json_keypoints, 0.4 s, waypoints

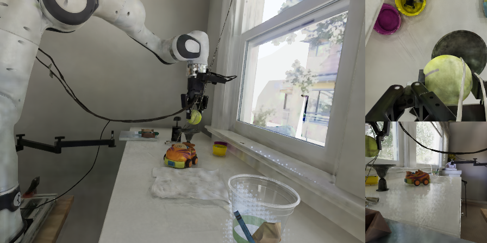R 604 206 142, 1 -3 -100, -92 -40 0, 58. Camera 306 -588 232, 30 95 -13, 95 -29 8
{"arm": {"points": [601.9, 209.6, 262.0, 639.3, 221.7, 142.1, 567.7, 190.4, 142.0]}}

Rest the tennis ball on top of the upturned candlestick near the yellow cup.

{"arm": {"points": [579.0, 183.7, 241.6, 595.7, 191.2, 121.6, 562.1, 175.4, 121.6]}}
